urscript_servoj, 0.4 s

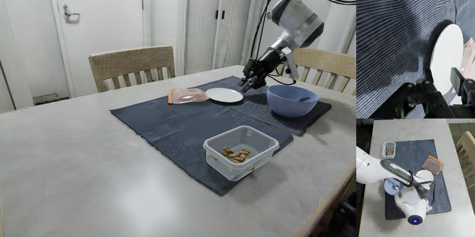R joints -40 59 9 -77 42 109 -44, 637 -205 41, 17 75 -64, 17 61 77, 32. Camera 186 514 314, 67 -59 -46, -64 -77 5
servoj([-0.6941, 1.0238, 0.1584, -1.3383, 0.7279, 1.9058, -0.7605])
rq_move(162)

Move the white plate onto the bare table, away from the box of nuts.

servoj([-0.6880, 1.0349, 0.1631, -1.3471, 0.7438, 1.9492, -0.7789])
rq_move(164)
